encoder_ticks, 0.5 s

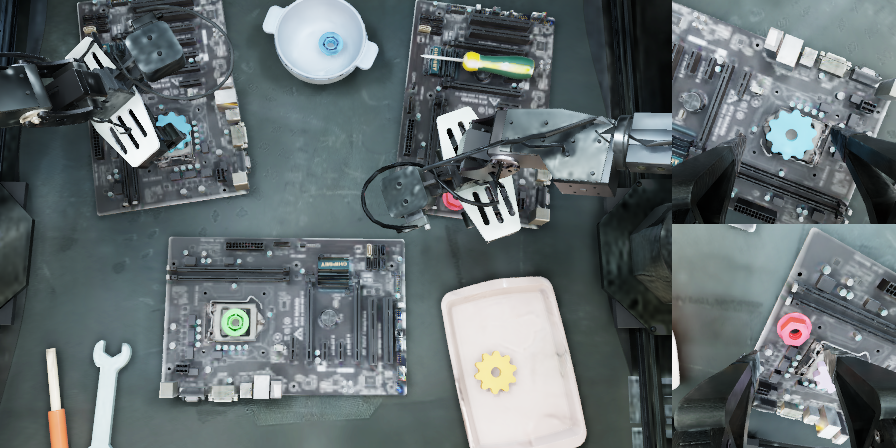R joints -15 -2 35 0 56 -33, 73 -184 58, 0 -1 -100, 94 33 0, 47. L joints 29 -14 50 8 26 -12, 166 196 78, 26 -38 -89, -83 -56 0, 67. Camera -122 2 865, 19 -3 -98, 0 -100 3
1876,2029,2449,2047,2684,1674,47,2374,1894,2617,2141,2348,1909,67

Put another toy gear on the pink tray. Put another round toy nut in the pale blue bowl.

1873,2031,2445,2049,2684,1669,47,2373,1915,2620,2131,2352,1923,67
